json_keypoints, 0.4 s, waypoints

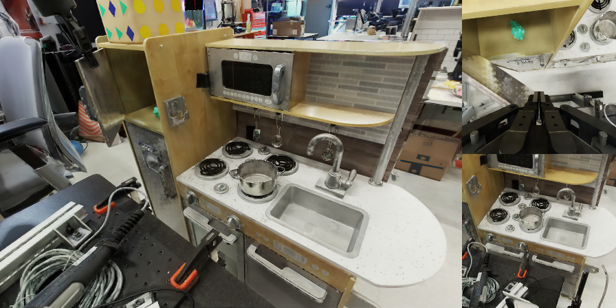R 427 347 488, 24 -3 -97, -7 -100 1, 1. Camera 196 -323 578, 62 57 -54, 65 -76 -5
{"arm": {"points": [398.7, 350.5, 604.4, 427.8, 358.0, 487.8, 426.4, 337.0, 488.0]}}

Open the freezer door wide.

{"arm": {"points": [376.6, 364.1, 605.2, 405.0, 371.6, 488.4, 403.8, 351.3, 488.5]}}
